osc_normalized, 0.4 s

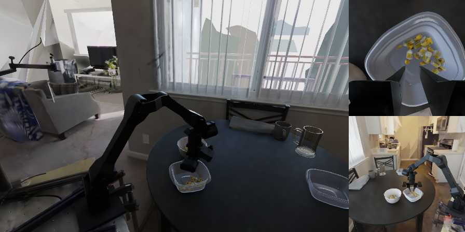R 400 -25 70, 0 0 -100, -83 -55 0, 23. Camera -36 -511 617, 52 75 -41, 83 -56 0

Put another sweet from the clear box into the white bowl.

[0.043, -0.012, -0.140, 0.004, -0.004, -0.166, 0.43]
